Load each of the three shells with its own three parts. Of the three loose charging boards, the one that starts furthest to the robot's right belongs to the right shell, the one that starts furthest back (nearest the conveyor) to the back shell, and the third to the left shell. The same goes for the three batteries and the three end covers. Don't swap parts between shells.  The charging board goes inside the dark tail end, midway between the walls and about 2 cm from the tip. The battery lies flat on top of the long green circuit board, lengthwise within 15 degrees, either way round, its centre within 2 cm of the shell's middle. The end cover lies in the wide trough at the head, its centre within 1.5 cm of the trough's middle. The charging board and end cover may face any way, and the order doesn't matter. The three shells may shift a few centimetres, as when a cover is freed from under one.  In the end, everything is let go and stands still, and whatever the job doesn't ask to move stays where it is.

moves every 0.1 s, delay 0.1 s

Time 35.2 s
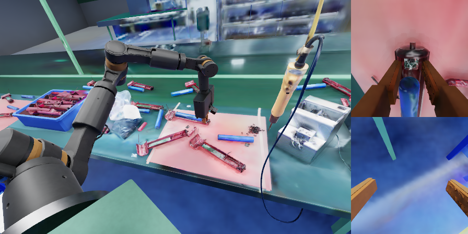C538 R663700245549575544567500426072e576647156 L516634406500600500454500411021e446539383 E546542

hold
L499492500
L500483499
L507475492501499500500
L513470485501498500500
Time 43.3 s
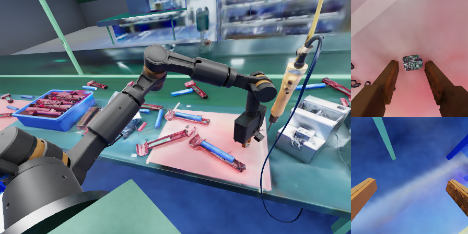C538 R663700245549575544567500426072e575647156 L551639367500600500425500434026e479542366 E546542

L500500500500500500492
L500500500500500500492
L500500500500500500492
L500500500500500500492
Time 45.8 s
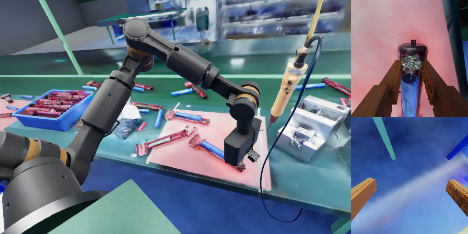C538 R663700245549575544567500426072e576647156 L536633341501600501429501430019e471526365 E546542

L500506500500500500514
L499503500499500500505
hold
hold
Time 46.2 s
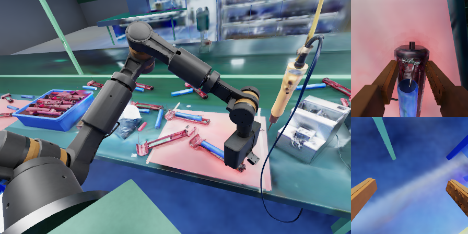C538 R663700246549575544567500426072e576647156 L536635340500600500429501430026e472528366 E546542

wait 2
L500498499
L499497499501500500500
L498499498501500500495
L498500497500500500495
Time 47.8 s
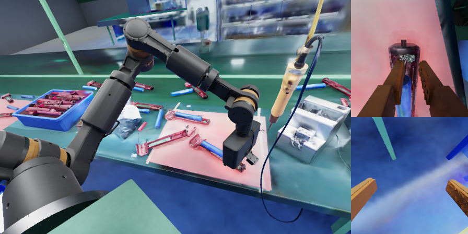C538 R663700245549575544567500426072e576647156 L534631340499600501430500429015e470525366 E546542

L482481530500473500504
L474493543500460500500
L470497549500457500506
L468499550501456500500
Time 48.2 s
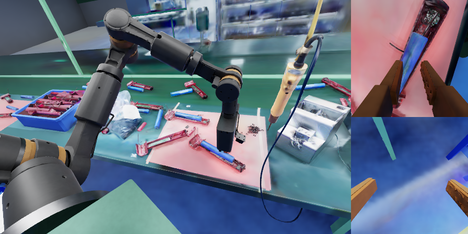C538 R663700246549575544567500426072e576647156 L525624354499600500469500405019e459519370 E546542

L468499551501455500506
L468499551500455499505
L469499550500455499506
L469499550500455500500
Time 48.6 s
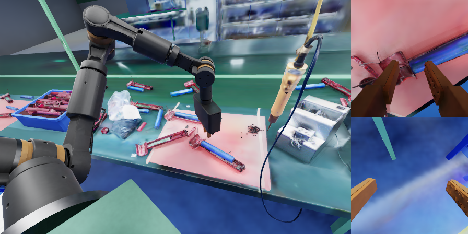C538 R663700246549575544567500426072e576647156 L511624375499600501538501407027e444516375 E546542

L472503544500461500500
L475507539500466500500
L486511521500481500500
L496514506500494500500
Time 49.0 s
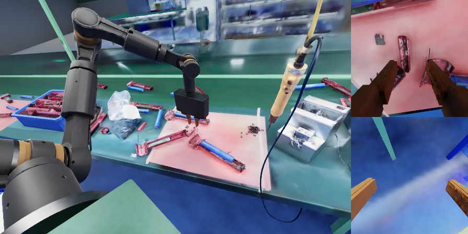C538 R663700246549575544567500426072e576647156 L500626393499600500581501441030e435516377 E546542

L499509501
L499502500
hold
hold
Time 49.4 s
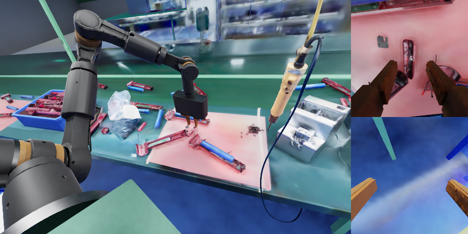C538 R663700246549575544567500426072e576647156 L499629394500600500583500444030e435518378 E546542

L500506501500501500505
L499512501500501499505
L498520500
L499525500
L499519499
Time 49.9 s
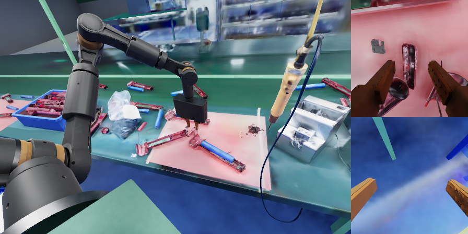C538 R663700246549575544567500426072e576647156 L499635394501600501582500443035e436520379 E546542

L499512499
L499506500500500501495
L499502500500500501495
L500501500500500500492
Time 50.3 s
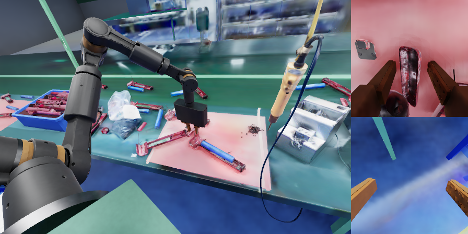C538 R663700246549575544567500426072e576647156 L499639394500600500582500443032e438523380 E546542

L500501500500500500492
L500500500500500500492
L500500500500500500492
L500500500500500500492
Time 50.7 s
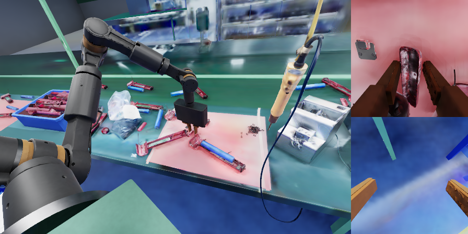C538 R663700246549575544567500426072e576647156 L499639394500600500582500443021e438523380 E546542

L500501500500500500492
L500500500500500500492
L500500500500500500495
L504500501500500500495
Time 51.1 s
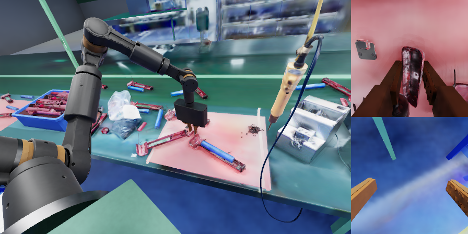C538 R663700246549575544567500426072e576647156 L499639394500600500582500443018e438523380 E546542

L509500501500500500506
L511501501
L511501502
L507501500500499500514
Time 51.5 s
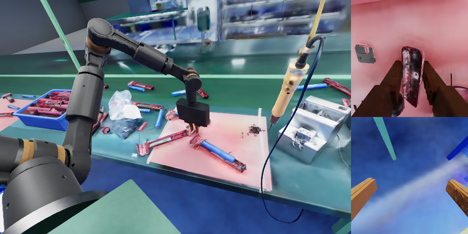C538 R663700246549575544568500426072e576647156 L501639394499600500582501443018e441523379 E546542

L505501499500499500510
L503501498
L503500498
L502501499500501500492
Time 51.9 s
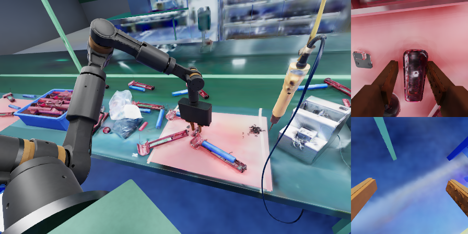C538 R663700246549575544567500426072e576647156 L503639395499600501583501444028e442524379 E546542

L502501499500501500495
L501500499500500500492
L501501500500500500492
L501501500500500500492
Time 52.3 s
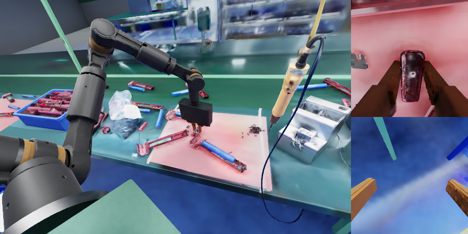C538 R663700246549575544567500426072e576647156 L504639394500600501583500444020e443524379 E546542

L500500500500500500495
L500500500499500500495
L501494500500500500506
L501488500
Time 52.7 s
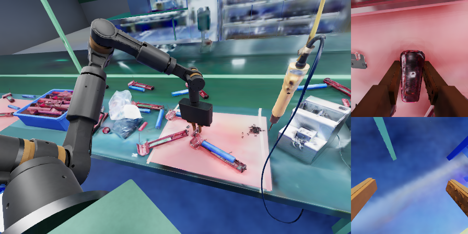C538 R663700246549575544567500426072e576647156 L504639394500600500583500444020e442523379 E546542

L501473498499501500500
L501461496
L501467483500506500500
L500478469500511500500
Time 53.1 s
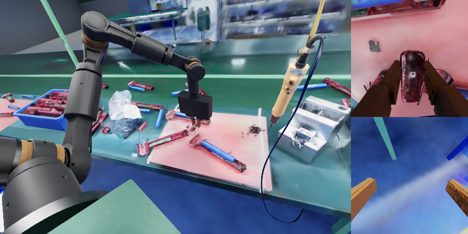C538 R663700246549575544567500426072e576647156 L504628392499600500581501442020e440518377 E546542

L499493465500512499500
L498505464500512500500
L499511478500507500500
L500513494
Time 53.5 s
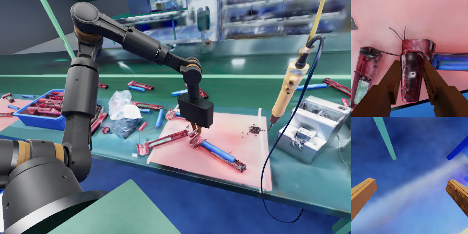C538 R663700246549575544567500426072e576647156 L504626378500600500571500429020e438514375 E546542

L499508499
L499502500
hold
hold
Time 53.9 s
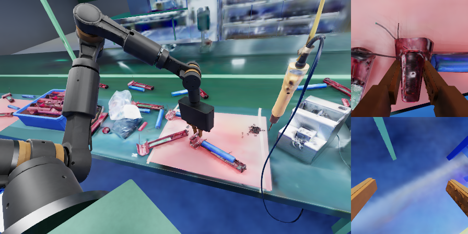C538 R663700246549575544567500426072e576647156 L504628377500600500570500429020e439515375 E546542

L502507500500502501500
L504514501
L502514500
L500510499
L500505500500501500514
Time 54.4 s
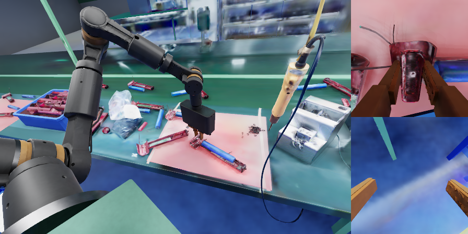C538 R663700246549575544567500426072e576647156 L505633377500600500569500427020e442517376 E546542

L500502500500501500507
hold
hold
hold
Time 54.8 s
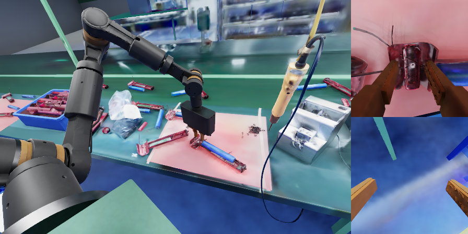C538 R663700246549575544567500426072e576647156 L505633377500600500568501427027e442517376 E546542

hold
L500492500
L500484500
L496477510500498500500
L493473520500496499500
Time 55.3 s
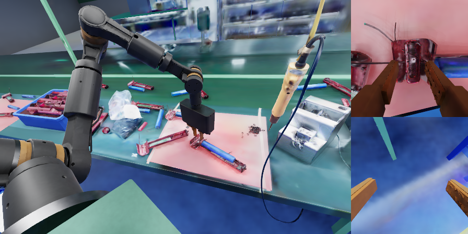C538 R663700246549575544567500426072e576647156 L503630378498600500568501427027e440516376 E546542

L486484536500494499500
L479495551500493500500
L479503549500493500500
L481507544500493499500
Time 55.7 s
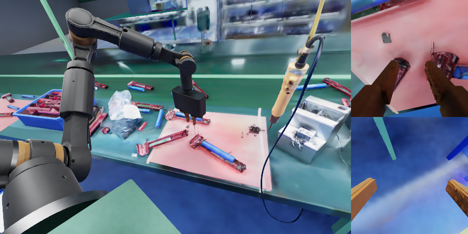C538 R663700246549575544567500426072e576647156 L497623394500600501574501433027e431517378 E546542

L489512526500496499500
L496516509
L498510502
L499502500
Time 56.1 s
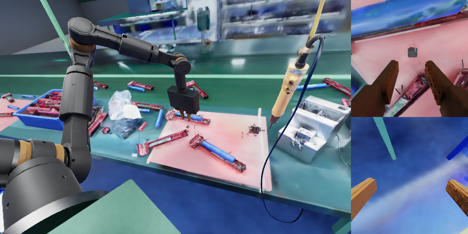C538 R663700246549575544567500426072e576647156 L493628404500600501577500437027e428521381 E546542

hold
hold
L502508499
L504516497500501501500
L502523498
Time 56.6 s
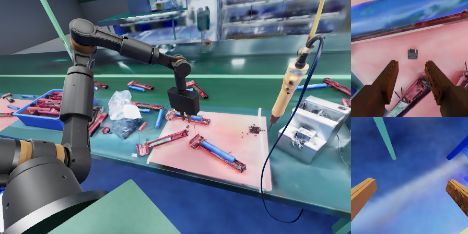C538 R663700246549575544567500426072e576647156 L493631403500600500577500437027e428523381 E546542

L500526499
L498518499
L499509499
L500504500500500500495
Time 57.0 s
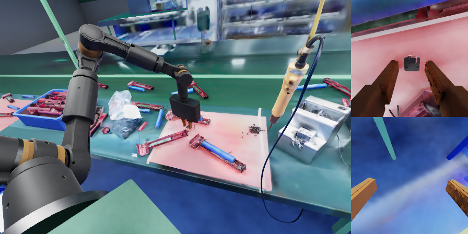C538 R663700246549575544567500426072e576647156 L493639403499600500577501436027e432526382 E546542

L500501500500500500495
L500500500500500500492
L500501500500500500492
L500500500500500500492
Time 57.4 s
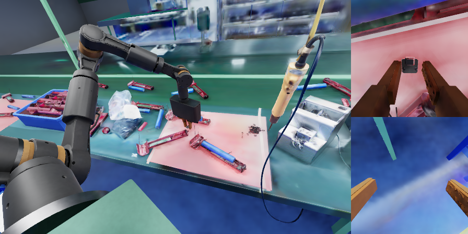C538 R663700246549575544567500426072e576647156 L494639403500600500577500436020e432526382 E546542

L500500500500500500492
L500501500500500500493
L500500500500500500493
L500500500500500500495
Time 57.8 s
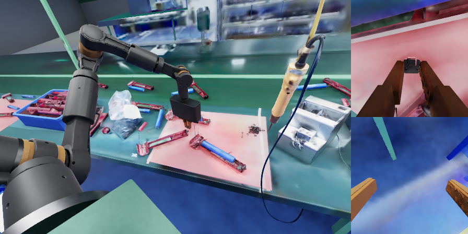C538 R663700246549575544567500426072e576647156 L494639403500600500577500436015e432526382 E546542

L500494500500500500495
L500487500500500500506
L500473498500501500500
L500461497500503500500
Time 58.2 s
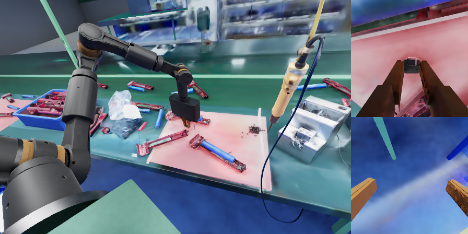C538 R663700246549575544567500426072e576647156 L492636403499600500577501436015e430525382 E546542

L496467486500517499500
L490479474500530499500
L488493471500532499500
L488506470499532499500
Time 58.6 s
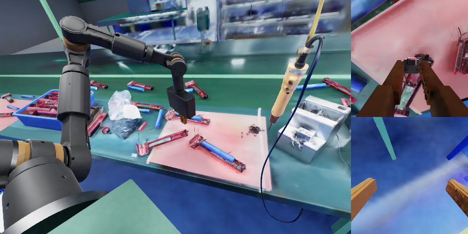C538 R663700246549575544567500426072e576647156 L489625395499600500553501415015e423520380 E546542

L493511483500519500500
L498513494500505500500
L499508498
L499502499
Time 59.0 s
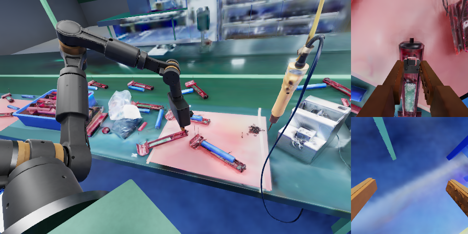C538 R663700246549575544567500426072e576647156 L487628389500600501532501405015e419522381 E546542

hold
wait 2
L500508500
L500516501
L499515500
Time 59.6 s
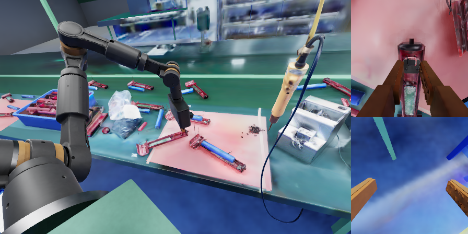C538 R663700246549575544567500426072e576647156 L487631389500600501531501405015e419523381 E546542

L499511500
L500505500500501500514
L500502499500501500505
hold
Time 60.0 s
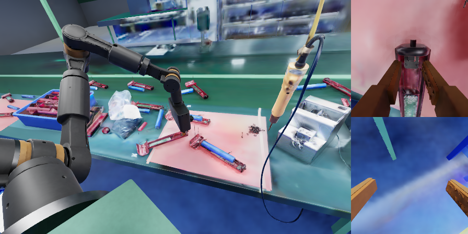C538 R663700246549575544567500426072e576647156 L487635389500600501531500405023e420525382 E546542

hold
hold
hold
L500491500
L500483500
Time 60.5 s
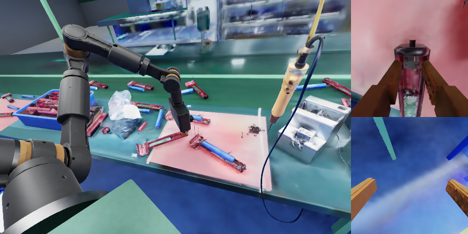C538 R663700246549575544567500426072e576647156 L487634389500600500531500405021e420524382 E546542

L494475509500492500500
L486470517500483500500
L474480531501469499506
L463494542501458499506
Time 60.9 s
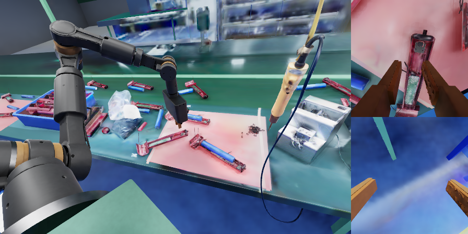C538 R663700245549575544567500426072e576647156 L482625394499600500549500413022e414522380 E546542

L457499546500454500508
L458499546500453500505
L462503541500458499506
L465507537500462499500
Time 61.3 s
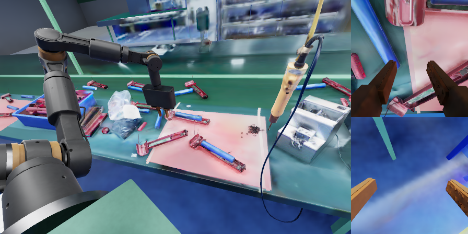C538 R663700246549575544567500426072e576647156 L464624412499600500593501464032e402524380 E546542

L479512522500478500500
L493515508500493500500
L498509502
L499503500
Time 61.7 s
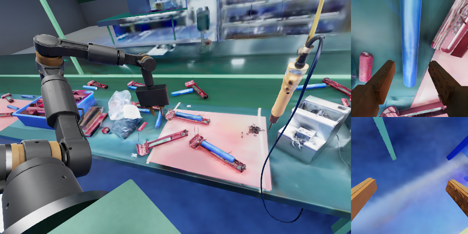C538 R663700246549575544567500426072e576647156 L457628420500600500600500491035e398527380 E546542

hold
hold
L500505500
L500510499500501500500
L499516499
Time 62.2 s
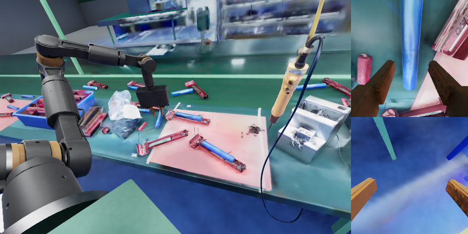C538 R663700246549575544567500426072e576647156 L457630421500600501600500491035e398528381 E546542

L499521499
L499516499
L499510499
L500505500500500500495
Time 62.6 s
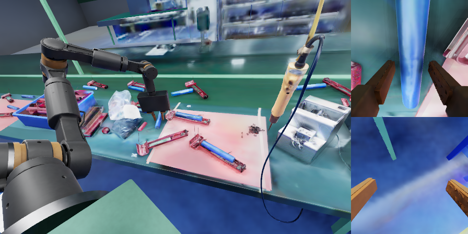C538 R663700246549575544567500426072e576647156 L457637420500600500600500491035e399530382 E546542

L500501500500500500495
L500500500500500500492
L500500500500500500492
L500500500500500500492
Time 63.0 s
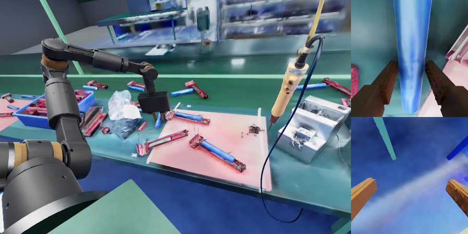C538 R663700246549575544567500426072e576647156 L457637420500600500600500490027e399531382 E546542

L500500500500500500492
L500501500500500500495
L500492500500500500495
L500484500500500500506
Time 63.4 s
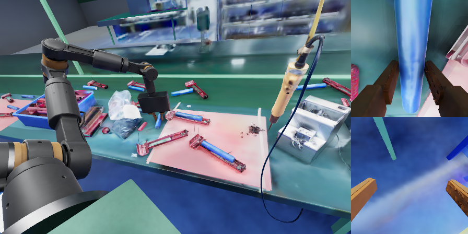C538 R663700246549575544567500426072e576647156 L456637420500600500600500491026e399530382 E546542

L501469495500506500500
L501457491500512500500
L504467479500528499500
L505483467500542499500
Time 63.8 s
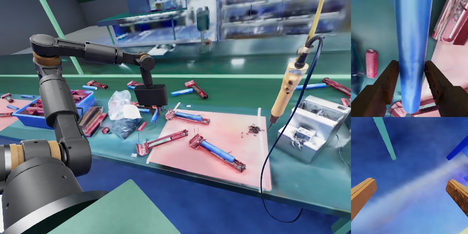C538 R663700246549575544567500426072e576647156 L456625416499600500597501475026e395527379 E546542

L505493459500548499500
L505498456500553499500
L505504457500546499500
L505509459500538500500
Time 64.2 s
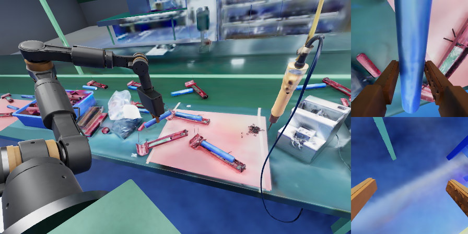C538 R663700246549575544567500426072e576647156 L458622399499600500554500416026e388530378 E546542

L504512473500520500500
L504514484499504500500
L502508493
L499502498
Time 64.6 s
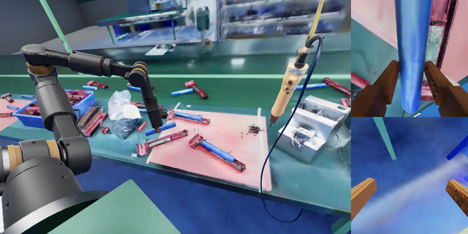C538 R663700246549575544567500426072e576647156 L460627389500600500531500405026e387532378 E546542

hold
hold
L502501494
L504502489
L505505483501501500500
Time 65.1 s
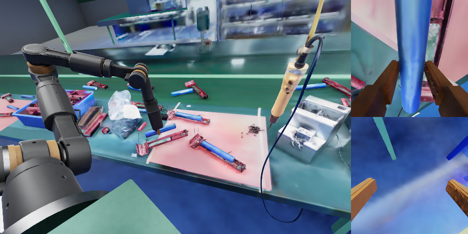C538 R663700246549575544567500426072e576647156 L461627387500600499531500405026e388532379 E546542

L506508480
L503514488
L500518497
L499514499
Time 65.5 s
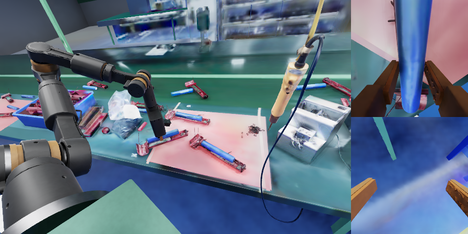C538 R663700246549575544567500426072e576647156 L463631381500600501530501405026e391532380 E546542

L499508499
L500504499500500500514
L499502499500500500507
hold
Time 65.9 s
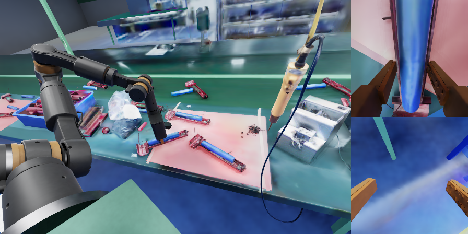C538 R663700246549575544567500426072e576647156 L463634381500600501530501405034e392533380 E546542

hold
hold
hold
L500491500
L500482500
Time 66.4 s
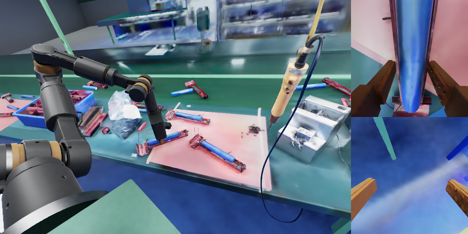C538 R663700246549575544567500426072e576647156 L463634381500600501530501405033e391533380 E546542

L495475511500494499500
L488471520500488499500
L477482534500479499500
L469495547500470499500
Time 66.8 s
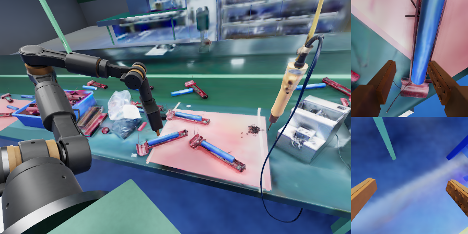C538 R663700246549575544567499426072e576647156 L458624387500600501543501410033e385534377 E546542

L467499551500467499495
L465499551500468500495
L469503545500471499500
L472507540500474499500
